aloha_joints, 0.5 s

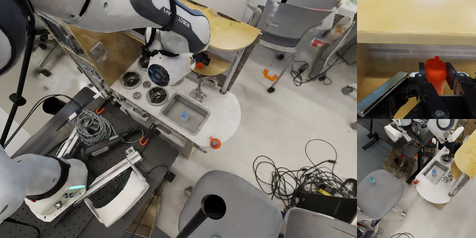R joints -7 27 -3 -113 142 156 29, 717 -112 330, 87 8 -49, 10 -100 0, 32. Camera 224 -361 888, 30 23 -92, 60 -80 0
[-0.122, 0.478, -0.054, -1.970, 2.481, 2.722, 0.505, 0.36]

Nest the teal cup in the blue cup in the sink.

[-0.137, 0.392, -0.054, -2.069, 2.456, 2.702, 0.507, 0.92]
